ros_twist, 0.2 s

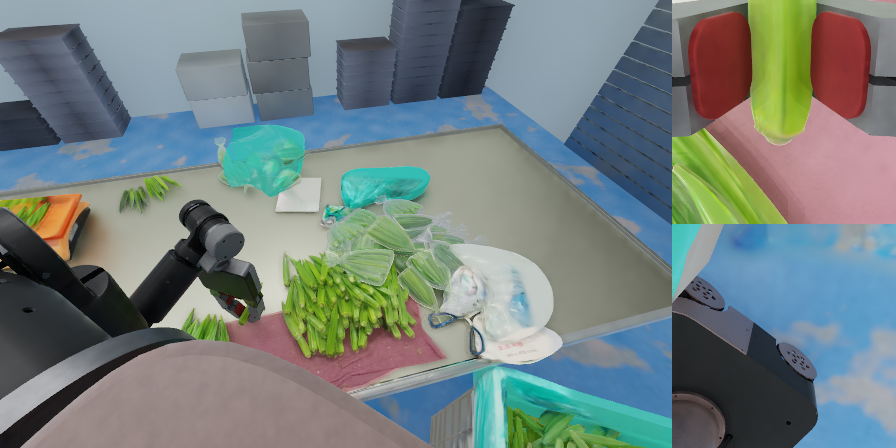R 143 -562 67, 0 0 -100, -79 -61 0, 106. L 250 456 53, -2 0 -100, 20 -98 0, 19. Base. Head 30 48. Camera 66 41 862, 57 34 -75, 51 -86 -1

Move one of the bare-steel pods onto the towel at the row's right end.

right_twist: {linear: {x: 0.000, y: 0.000, z: 0.000}, angular: {x: 0.00, y: 0.00, z: 0.00}}
right_gripper: {position: 0.106}
left_twist: {linear: {x: -0.077, y: -0.075, z: -0.012}, angular: {x: 0.00, y: 0.02, z: 0.85}}
left_gripper: {position: 0.018}
cmd_vel: {linear: {x: 0.000, y: 0.000}, angular: {z: 0.00}}
head: {pan: 0.00, tilt: 0.00}
